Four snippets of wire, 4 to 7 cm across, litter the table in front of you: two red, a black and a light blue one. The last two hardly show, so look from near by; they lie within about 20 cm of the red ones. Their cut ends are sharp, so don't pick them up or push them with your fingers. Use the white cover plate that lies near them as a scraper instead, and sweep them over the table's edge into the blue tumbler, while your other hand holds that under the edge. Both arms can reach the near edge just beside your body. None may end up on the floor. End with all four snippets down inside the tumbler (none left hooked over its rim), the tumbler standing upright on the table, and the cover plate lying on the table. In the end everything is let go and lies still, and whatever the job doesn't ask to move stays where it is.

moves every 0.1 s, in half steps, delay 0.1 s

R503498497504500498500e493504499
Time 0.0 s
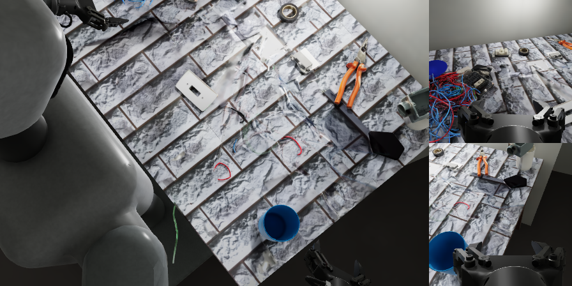C576 R563739245524582552589503454090e473649154 L443739393574560531538500408089e330694305

R505492488510498495500e472514498
R502488472519494491500e443530499
R493490458525490488500e418548503
R471504443525488488500e404562510
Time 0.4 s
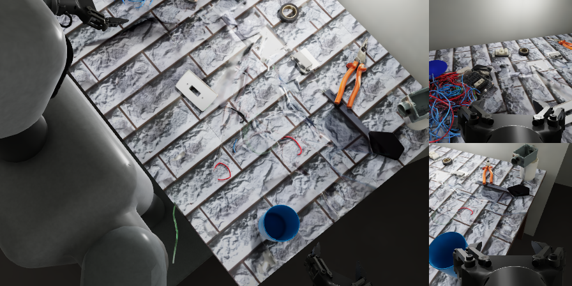C576 R562737243524574563592503462090e465654154 L443739393574560531538500408089e330694305

R445520444525484488500e399572518
R422538449522482491500e403576528
R409552460517480494500e416574532
R415550474513482498500e436562531
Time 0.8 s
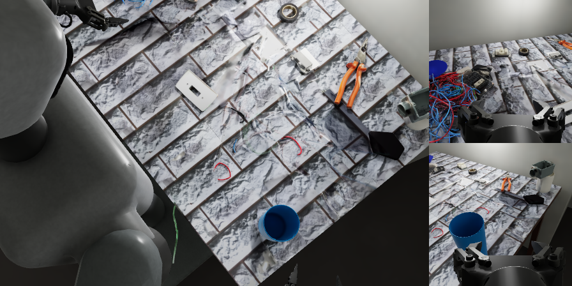C576 R547743234517562576598500478090e449666158 L443739393574560531538500408089e330694305

R446534485508490500500e461540521
R480514495e482518511
R496504499
hold
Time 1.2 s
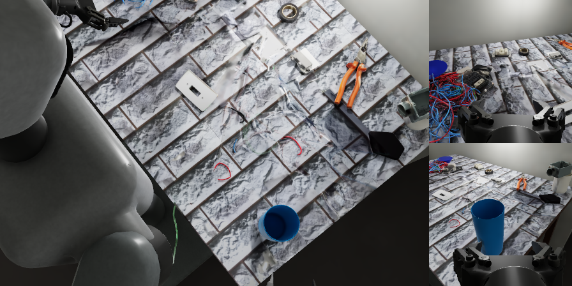C576 R540747232514559579598500482090e442673161 L443739393574560531538500408089e330694305

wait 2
R484526529e489518509
R457566591e473548527
R448566618e469558531
R466526581e481536521
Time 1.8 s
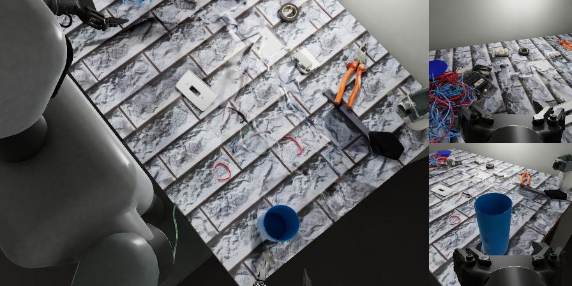C576 R534757245514560579598500483090e440677163 L443739393574560531538500408089e330694305

R494502527
hold
hold
hold
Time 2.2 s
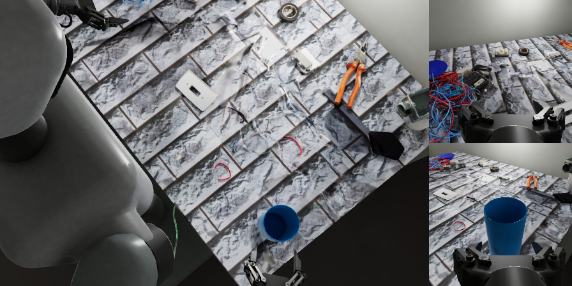C576 R533758248514559579598500483090e440682165 L443739393574560531538500408089e330694305

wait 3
R504514517e507512501
R511546556e527538506
R514564591e544558511
R509550587e541552511
R505520548e524526506
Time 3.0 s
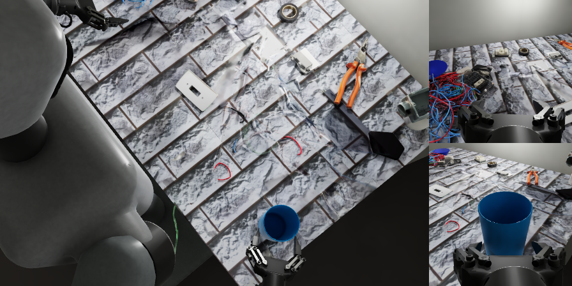C576 R535768261514560579598500482090e443687166 L443739393574560531538500408089e330694305

R502504515
hold
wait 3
L504500498e500502503
L520502494498504496500e503510511
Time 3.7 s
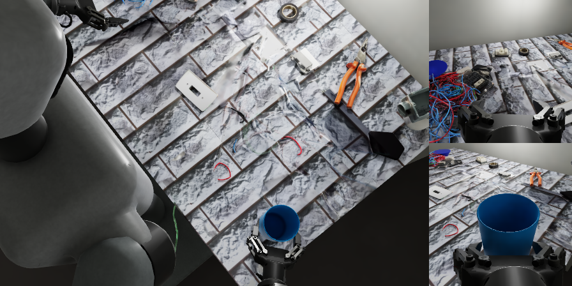C576 R536769262514559579598500482090e446690167 L443739393574560531539500408089e330694306

L543502486497510492500e507520522
L564502478497514489500e511530535
L582500470497518486500e515536546
L597500459495522485500e519540556
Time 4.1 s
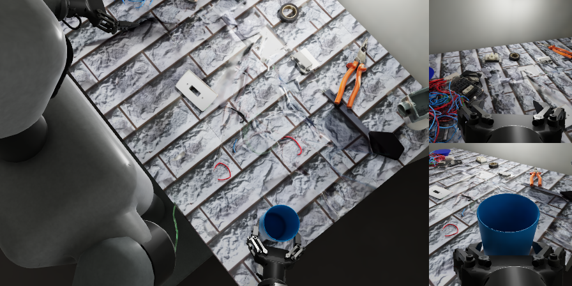C576 R536769262514559579598500482090e446690167 L455739389580555523530496405089e332699312

L608500450494526483500e525544567
L615498440495530482500e530544577
L616498430496534483500e534542584
L613498419497536486500e540538592
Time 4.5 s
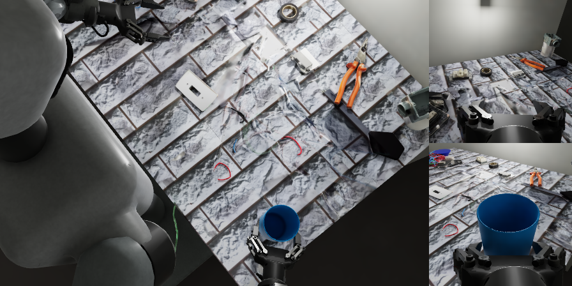C576 R536769262514559579598500482090e446690167 L474739379588547507512491401089e337706325

L607500414498538487500e545532599
L598506408501540490500e549526603
L583514408503542494500e552516605
L567524410506542497500e554506607
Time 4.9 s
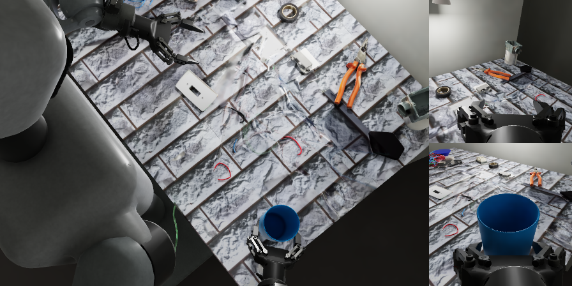C576 R536769262514559579598500482090e446690167 L496739359590539478481491402089e347712347

L549534420509540502500e552494605
L530548429510538507500e551484604
L513556444513536509500e546474600
L496568461515532514500e542464593
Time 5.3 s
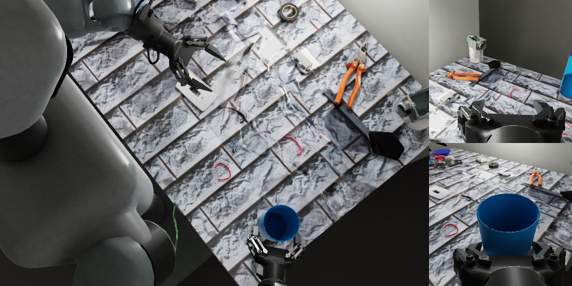C576 R536769262514559579598500482090e446690167 L503748345579544458455496411089e357709367

L482572481516530515500e539456588
L470578500518526516500e533450579
L461578519518522516500e528446570
L452576534518518516500e521446560
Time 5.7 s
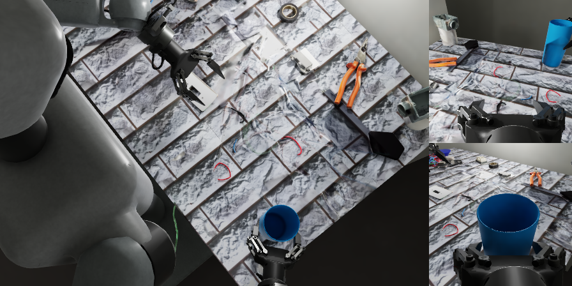C576 R536769262514559579598500482090e446690167 L497762343565557450439500420089e363700383

L445572547516514518500e515446552
L444566555516510518500e512448543
L446558556515508516500e510450536
L448548556513506515500e505456530
